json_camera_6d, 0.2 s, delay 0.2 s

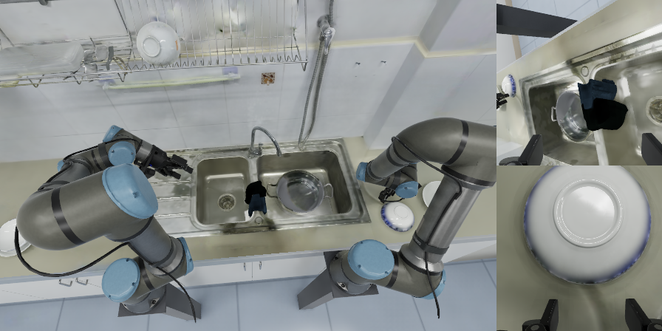R 665 153 1317, 11 64 76, -81 51 -30, 62. L -250 37 1109, 70 48 53, -69 28 67, 88. Camera 1266, -1 -53 -85
{"right": {"position": [0.665, 0.153, 1.317], "rotation": [0.579, 0.580, -0.573, -0.808, 0.506, -0.303], "gripper": 0.062}, "left": {"position": [-0.250, 0.037, 1.109], "rotation": [-0.170, 0.834, -0.525, -0.691, 0.278, 0.667], "gripper": 0.088}}

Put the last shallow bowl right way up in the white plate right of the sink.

{"right": {"position": [0.669, 0.178, 1.356], "rotation": [0.572, 0.585, -0.575, -0.812, 0.501, -0.298], "gripper": 0.062}, "left": {"position": [-0.250, 0.037, 1.109], "rotation": [-0.170, 0.834, -0.525, -0.691, 0.278, 0.667], "gripper": 0.088}}
